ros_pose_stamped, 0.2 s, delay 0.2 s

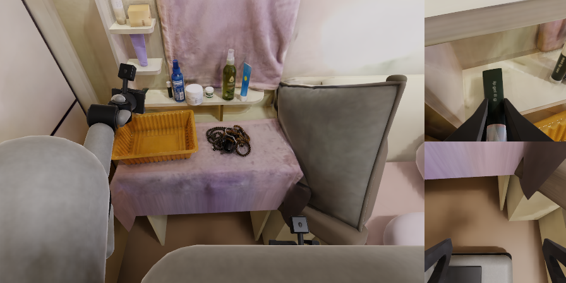R 284 -162 -111, 67 -1 -74, -1 -100 0, 89. L 684 311 142, 92 -12 -37, -17 -98 -9, 15. Base. Camera 65 62 554, 70 0 -72, 0 -100 0
right_pose: {position: {x: 0.2839, y: -0.1624, z: -0.1108}, orientation: {x: 0.932, y: -0.006, z: 0.361, w: 0.001}}
right_gripper: {position: 0.0895}
left_pose: {position: {x: 0.6844, y: 0.3106, z: 0.1415}, orientation: {x: 0.823, y: -0.096, z: 0.559, w: 0.010}}
left_gripper: {position: 0.0153}
base: {forward: 0.0000, left: 0.0000, turn_left: 0.000}

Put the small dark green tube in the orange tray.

right_gripper: {position: 0.0887}
left_pose: {position: {x: 0.6541, y: 0.3038, z: 0.1364}, orientation: {x: 0.831, y: -0.138, z: 0.536, w: 0.055}}
left_gripper: {position: 0.0000}
base: {forward: 0.0001, left: 0.0000, turn_left: -0.001}
